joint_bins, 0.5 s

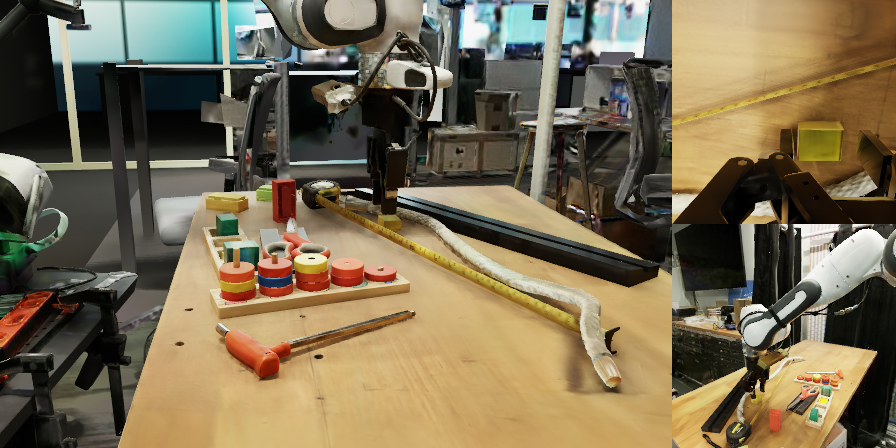R joints 0 28 17 -102 -9 128 7, 628 170 40, -2 -1 -100, -23 97 0, 44. Camera 600 -754 265, -4 96 -27, 100 5 0

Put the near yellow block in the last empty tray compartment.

129 131 127 127 127 132 129 140
